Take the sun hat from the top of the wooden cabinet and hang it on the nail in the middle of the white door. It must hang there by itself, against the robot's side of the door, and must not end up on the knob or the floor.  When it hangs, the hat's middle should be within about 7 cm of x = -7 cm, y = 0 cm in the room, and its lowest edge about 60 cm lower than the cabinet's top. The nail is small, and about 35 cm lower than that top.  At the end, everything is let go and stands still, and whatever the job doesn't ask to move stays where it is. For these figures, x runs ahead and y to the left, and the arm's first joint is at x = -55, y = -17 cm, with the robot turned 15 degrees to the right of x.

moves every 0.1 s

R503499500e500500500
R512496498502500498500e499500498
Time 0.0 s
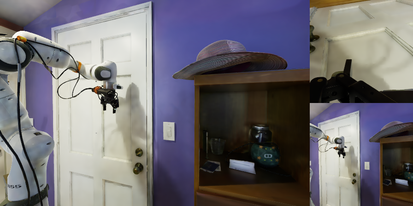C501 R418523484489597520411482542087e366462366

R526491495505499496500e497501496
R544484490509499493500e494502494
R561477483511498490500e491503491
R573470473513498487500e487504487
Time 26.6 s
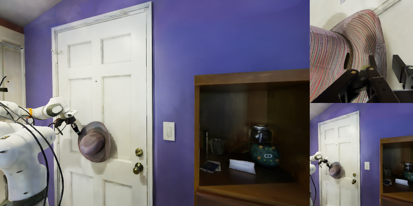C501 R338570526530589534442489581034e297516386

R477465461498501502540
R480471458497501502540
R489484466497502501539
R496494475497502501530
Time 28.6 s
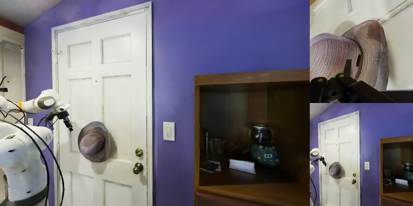C501 R332560515529591531444490582087e298513375

hold
hold
hold
hold
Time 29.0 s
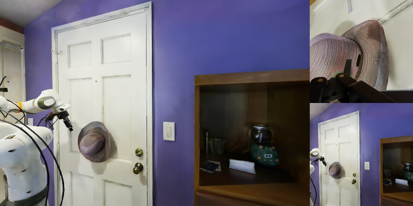C501 R332560515529591531444490582087e298513375

hold
hold
hold
hold
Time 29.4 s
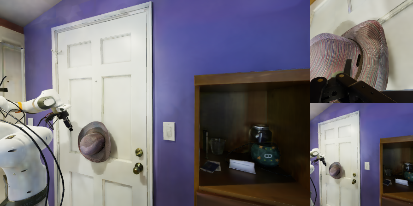C501 R332560515529591531444490582087e298513375

hold
hold
hold
hold
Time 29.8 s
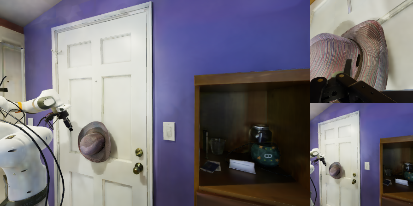C501 R331560515529591531444490582087e298513375

done
